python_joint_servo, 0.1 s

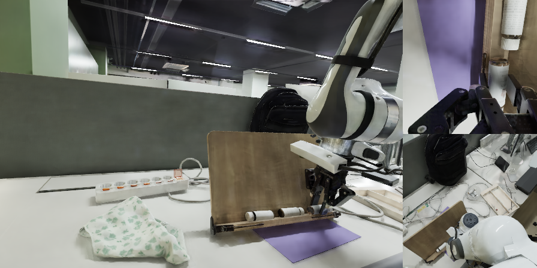R joints -49 21 17 -151 -4 178 65, 400 -219 60, 16 0 -99, 98 -8 16, 30. Camera 44 310 308, 91 -39 -12, -39 -92 7
arm.servo_j([-0.860, 0.359, 0.297, -2.627, -0.078, 3.109, 1.136])
arm.gripper.move(0.030)

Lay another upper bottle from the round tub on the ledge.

arm.servo_j([-1.042, 0.204, 0.476, -2.690, -0.013, 3.027, 1.087])
arm.gripper.move(0.050)
